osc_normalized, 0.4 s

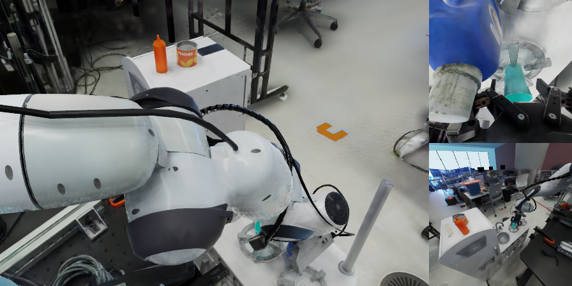R 614 40 51, -7 51 -86, -99 -13 0, 78. Camera 190 -365 924, 40 62 -67, 84 -54 0

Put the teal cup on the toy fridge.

[0.001, 0.001, -0.004, 0.003, 0.004, -0.001, 0.13]
